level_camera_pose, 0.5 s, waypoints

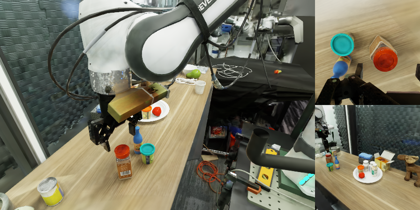R -102 332 352, 0 100 0, -67 0 -74, 78. Camera 470, 0 52 85, 100 0 0
R474583338500600500433500426078

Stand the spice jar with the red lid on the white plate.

R474593338500600500433500426078
